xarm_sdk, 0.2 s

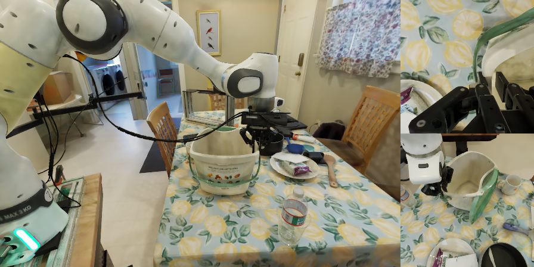R 732 -42 202, 0 0 -100, -79 61 0, 14. Camera 313 -523 577, 33 84 -43, 92 -40 -6
arm.set_servo_cartesian([731.8, -42.4, 202.0, -179.8, 0.2, -127.5])
arm.set_gripper_position(147)

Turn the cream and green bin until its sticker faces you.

arm.set_servo_cartesian([709.0, -75.1, 203.1, -179.9, 0.2, -136.0])
arm.set_gripper_position(0)
